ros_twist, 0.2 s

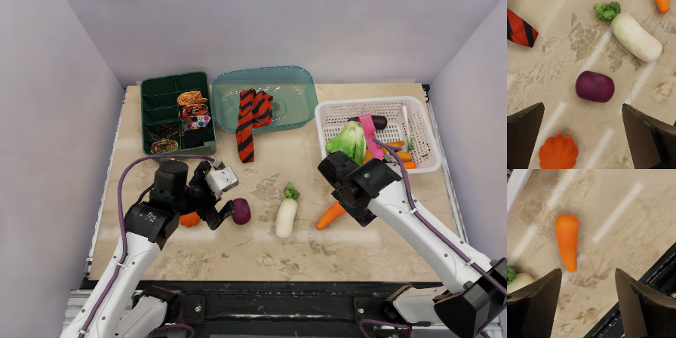R 254 -197 164, 23 -43 -87, -79 -61 9, 60. L 271 148 185, 42 -66 -63, -85 -53 0, 85. Camera 46 52 921, 38 2 -92, 1 -100 -2

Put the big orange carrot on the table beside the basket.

right_twist: {linear: {x: 0.000, y: 0.000, z: 0.000}, angular: {x: 0.00, y: 0.00, z: 0.00}}
right_gripper: {position: 0.060}
left_twist: {linear: {x: 0.000, y: 0.000, z: 0.000}, angular: {x: 0.00, y: 0.00, z: 0.00}}
left_gripper: {position: 0.086}
